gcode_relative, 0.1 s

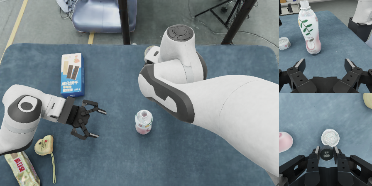R 561 -94 136, 0 2 -100, 84 -54 -1, 28. L 405 156 114, -18 -86 -47, -97 24 -6, 85. Camera 215 -7 867, 40 2 -92, 2 -100 -1

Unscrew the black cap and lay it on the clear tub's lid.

T1 G91 G1 X-0.3 Y-0.1 Z-2.2 A0.0 B0.0 C0.0 S0.0
T2 G91 G1 X-9.8 Y25.6 Z1.8 A2.7 B-1.4 C-2.4 S84.7
